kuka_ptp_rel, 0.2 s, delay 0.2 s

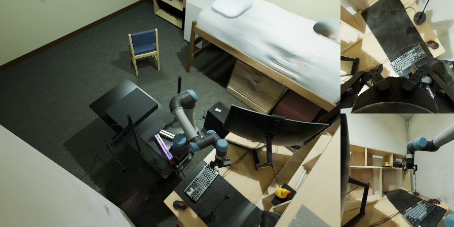R joints -201 -111 113 -104 -90 14, 411 -9 369, 21 -7 -98, -57 -82 -6, 85. Camera 489 -639 1871, -38 40 -83, 73 69 0

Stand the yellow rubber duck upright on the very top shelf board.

PTP_REL {A1 2.47, A2 3.46, A3 -1.64, A4 -11.42, A5 -0.19, A6 -2.07}
